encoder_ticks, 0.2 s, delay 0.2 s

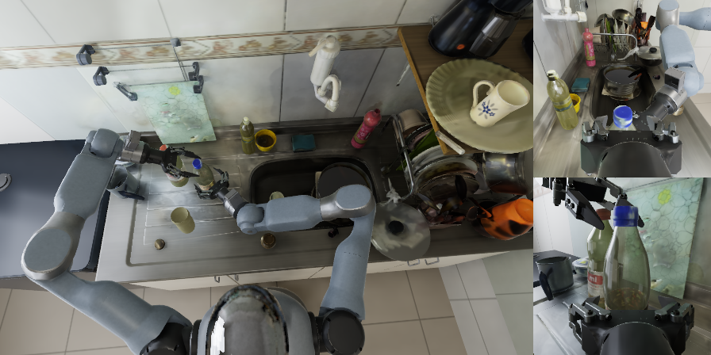R joints -149 -70 98 105 94 11 43, 561 190 277, 73 63 -26, 65 -76 0, 99. L joints 116 42 -73 -64 -86 -5 83, 540 184 398, -4 -84 -54, -100 5 0, 70. Camera 70 -37 1266, 43 -2 -90, -7 -100 -1
349,1250,3166,3248,3112,2170,2543,99,3370,2529,1214,1315,1071,1994,2991,70

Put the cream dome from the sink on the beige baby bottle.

349,1249,3165,3253,3109,2170,2543,100,3371,2531,1211,1322,1064,1993,2996,98
